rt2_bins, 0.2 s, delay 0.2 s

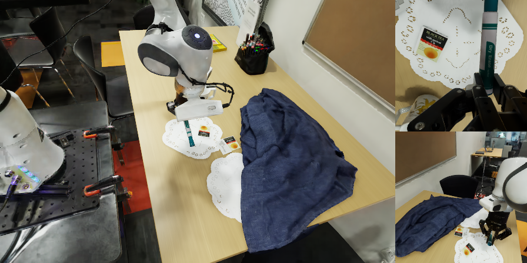R 465 66 124, 5 28 -96, -100 5 -4, 18. Camera 274 -465 654, 29 62 -73, 94 -34 8

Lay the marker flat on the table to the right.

0 121 117 119 119 129 130 254
